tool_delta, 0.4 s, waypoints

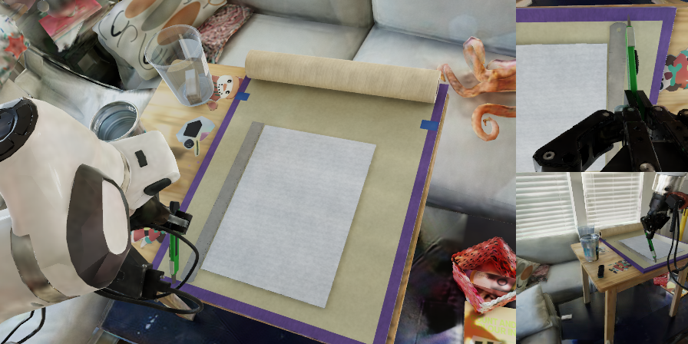R -269 593 313, 3 98 20, -93 -5 36, 7. Camera 724, -19 82 54, 97 22 0

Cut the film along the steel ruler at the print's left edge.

R501517506507499499493
